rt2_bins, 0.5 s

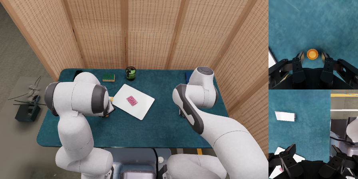R 316 -247 293, -7 1 -100, -100 -1 7, 85. L 388 257 21, 0 0 -100, -66 75 0, 45. Camera -148 37 1136, 57 2 -82, 7 -100 3

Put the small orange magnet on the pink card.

0 128 128 128 128 128 128 0 127 128 130 127 127 128 254
